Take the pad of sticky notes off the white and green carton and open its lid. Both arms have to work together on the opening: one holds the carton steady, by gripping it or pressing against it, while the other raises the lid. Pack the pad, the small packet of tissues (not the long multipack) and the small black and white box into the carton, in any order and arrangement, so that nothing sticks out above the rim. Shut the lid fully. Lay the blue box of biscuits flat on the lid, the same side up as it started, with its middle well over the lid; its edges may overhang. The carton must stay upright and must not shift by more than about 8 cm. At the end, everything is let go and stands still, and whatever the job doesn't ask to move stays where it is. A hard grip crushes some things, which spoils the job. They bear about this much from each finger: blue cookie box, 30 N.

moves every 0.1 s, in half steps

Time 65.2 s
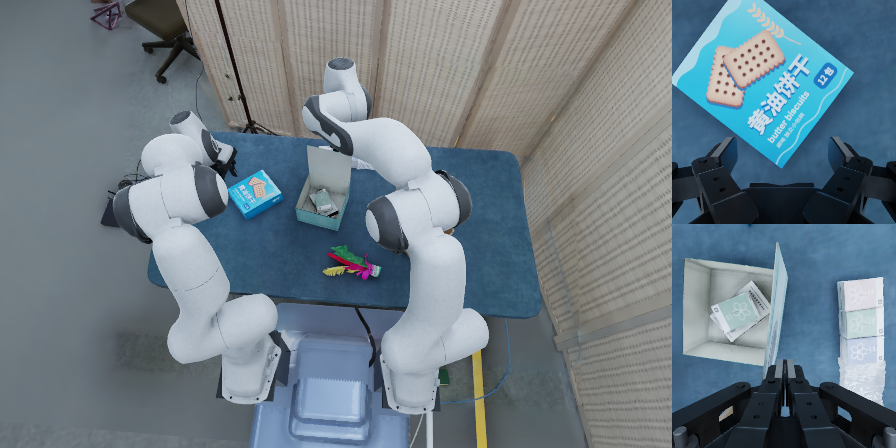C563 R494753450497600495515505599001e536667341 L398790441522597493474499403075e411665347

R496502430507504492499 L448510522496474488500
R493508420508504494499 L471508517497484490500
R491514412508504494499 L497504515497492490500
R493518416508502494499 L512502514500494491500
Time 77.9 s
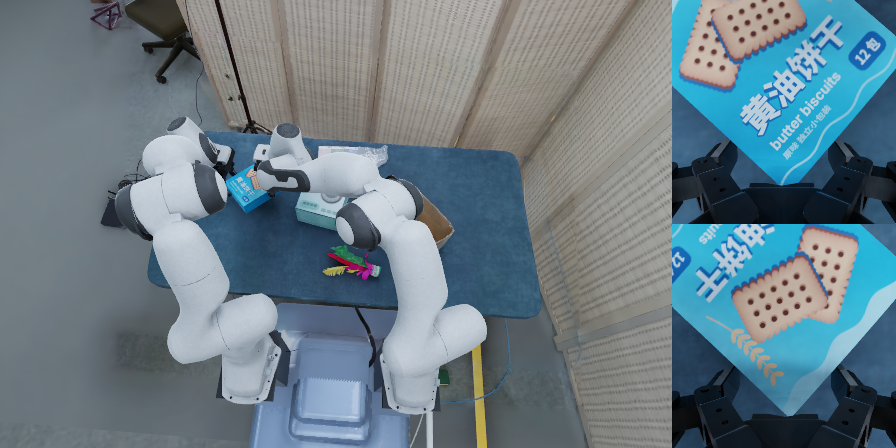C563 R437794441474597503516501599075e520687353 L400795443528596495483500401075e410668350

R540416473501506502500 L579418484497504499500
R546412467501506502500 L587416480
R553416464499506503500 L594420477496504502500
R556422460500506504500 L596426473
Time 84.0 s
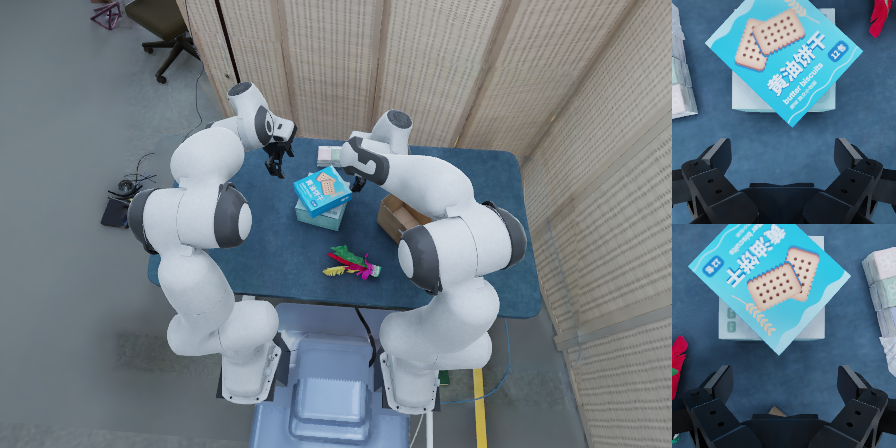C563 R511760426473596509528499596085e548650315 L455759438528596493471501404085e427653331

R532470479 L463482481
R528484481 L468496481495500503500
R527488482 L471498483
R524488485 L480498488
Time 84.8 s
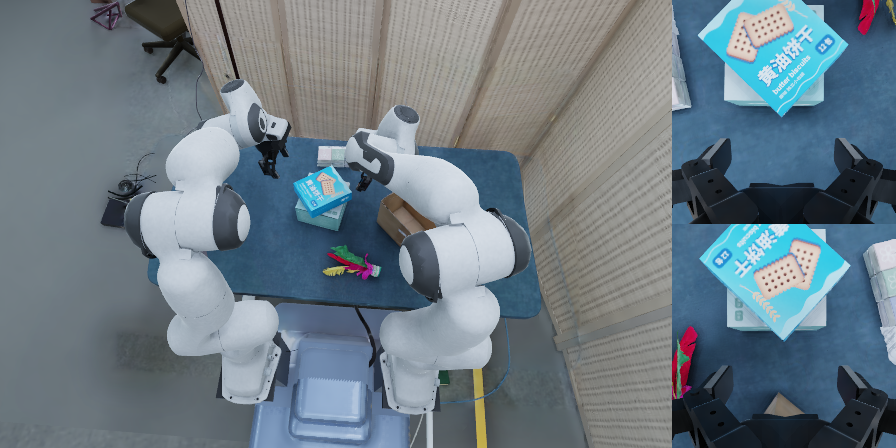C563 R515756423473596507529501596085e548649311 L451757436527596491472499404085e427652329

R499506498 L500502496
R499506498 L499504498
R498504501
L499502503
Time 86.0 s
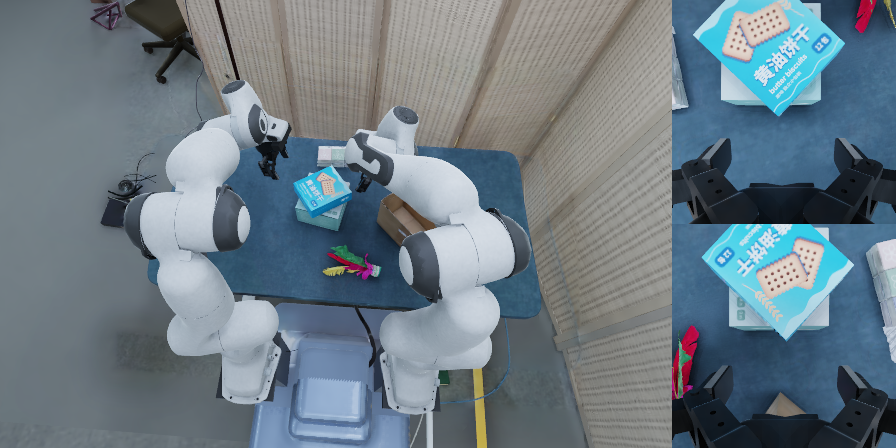C563 R515757423474596506528502596085e548649311 L450757435527596491471499404085e427652328

R502502504
hold
hold
hold
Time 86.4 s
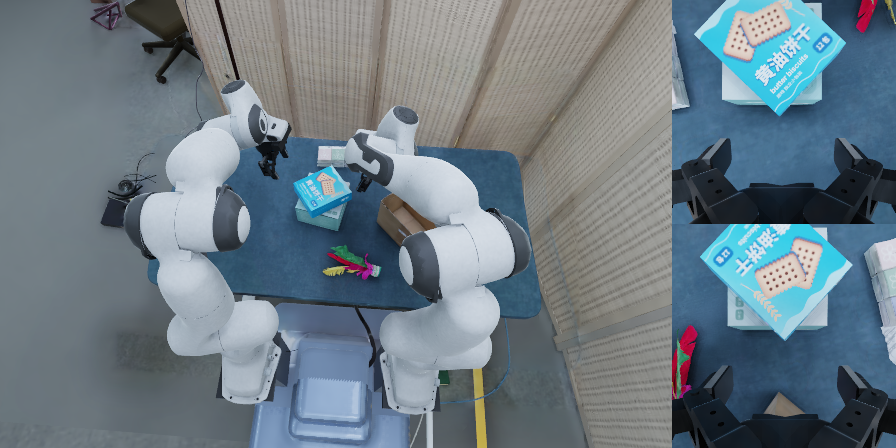C563 R515757423474596507528501596085e548649311 L450757435526596491471499404085e427652328

hold
hold
hold
hold
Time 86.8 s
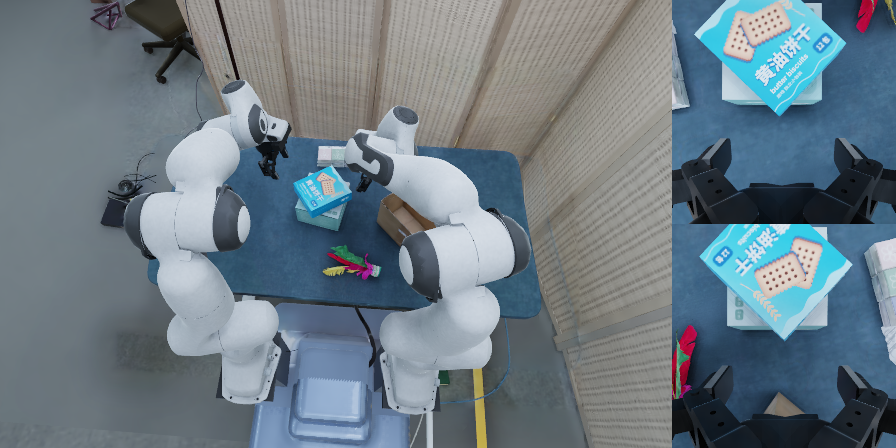C563 R515757423474596507528501596085e548649311 L450757435526596491471499404085e427652328

hold
hold
hold
hold
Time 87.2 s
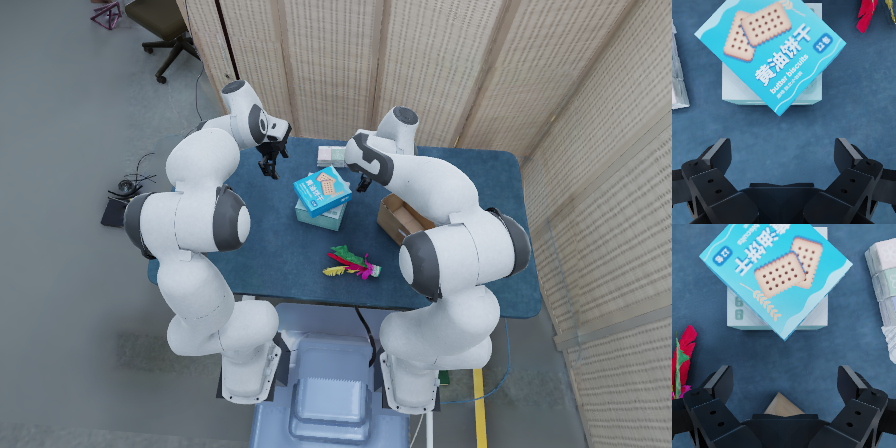C563 R515757423474596506528501596085e548649311 L450757435526596491471499404085e427652328

hold
hold
hold
hold
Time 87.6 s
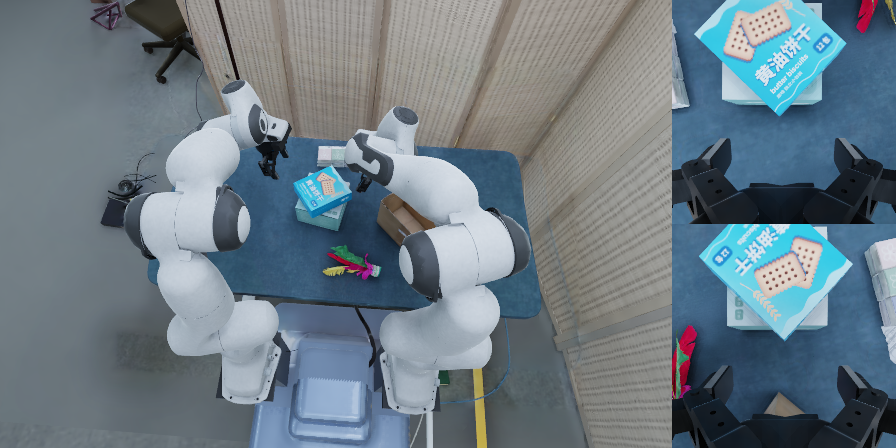C563 R515757423474596506528501596085e548649311 L450757435526596491471499404085e427652328

done
